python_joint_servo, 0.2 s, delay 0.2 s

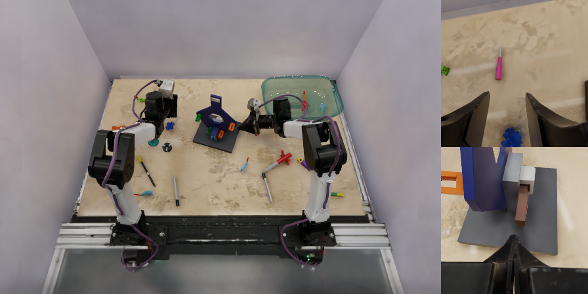R joints 11 120 69 14 -64 -33, 430 -72 71, 17 95 -26, 98 -18 -4, 0. L joints -9 108 62 24 -2 4, 524 231 104, 91 -11 -40, -15 -99 -7, 45. Camera -155 12 954, 48 0 -87, 0 -100 0
right.servo_j([0.191, 2.087, 1.201, 0.247, -1.123, -0.571])
right.gripper.move(0.000)
left.servo_j([-0.158, 1.893, 1.087, 0.415, -0.033, 0.074])
left.gripper.move(0.045)

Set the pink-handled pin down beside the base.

left.servo_j([-0.066, 2.058, 1.084, 0.640, 0.105, 0.056])
